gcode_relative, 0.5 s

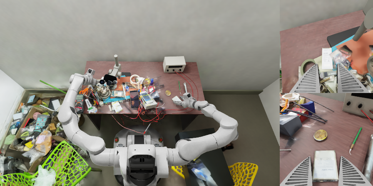R 569 -361 22, 55 38 -74, 57 -82 0, 77. L 713 387 115, 51 -19 -84, -36 -93 0, 49. Camera -105 27 1388, 48 -2 -88, 0 -100 2

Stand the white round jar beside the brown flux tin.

T1 G91 G1 X-0.8 Y-0.7 Z11.8 A0.0 B0.0 C0.0 S78.6
T2 G91 G1 X0.0 Y0.0 Z0.0 A0.0 B0.0 C0.0 S48.8
